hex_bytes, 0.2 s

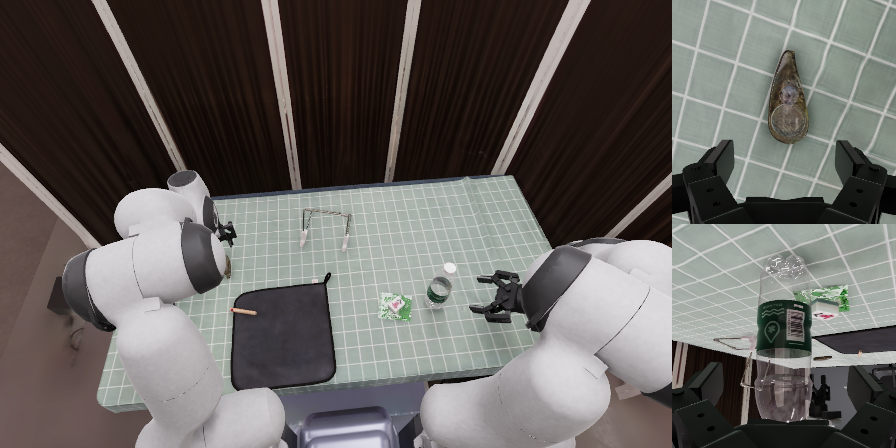R 365 955 432, -79 50 36, -42 -1 -91, 85. L -391 1018 623, 0 100 -1, -92 -1 -40, 70. Camera 1101, -1 82 57, 100 2 0

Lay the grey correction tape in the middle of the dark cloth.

8008008008008008000167FD80681A8008008002DD
